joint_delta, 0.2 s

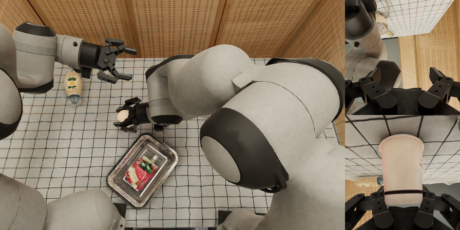R joints 29 28 12 -130 117 135 -25, 365 228 71, 0 88 -47, -100 0 1, 48. L joints 25 11 -8 -129 -66 91 -78, 477 160 260, -1 -97 -25, 100 -4 8, 85. Camera 62 5 866, 38 2 -93, 7 -100 1

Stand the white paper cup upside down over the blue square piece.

R504493497498499502503499 L500500500500500500500501
